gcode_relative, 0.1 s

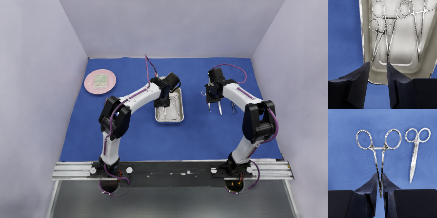R 376 -223 68, 43 1 -90, 2 -100 0, 10. L 333 54 85, 38 4 -92, 9 -100 -1, 32. Camera -176 54 952, 49 -2 -87, 0 -100 2

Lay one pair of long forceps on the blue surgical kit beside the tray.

T1 G91 G1 X-0.1 Y-0.5 Z-8.0 A0.0 B0.2 C0.0 S0.0
T2 G91 G1 X3.7 Y-5.9 Z-5.1 A0.2 B0.1 C-0.6 S22.9
